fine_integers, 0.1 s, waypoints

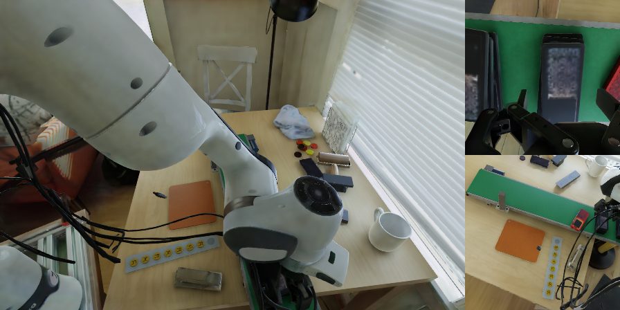R 503 -251 79, 0 0 -100, 27 96 0, 89. Camera 303 -359 679, 38 63 -68, 85 -53 -2
50306,-25071,7935,4330,31094,57,8860

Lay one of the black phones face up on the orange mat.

50252,-25086,7937,4231,31142,-67,4871
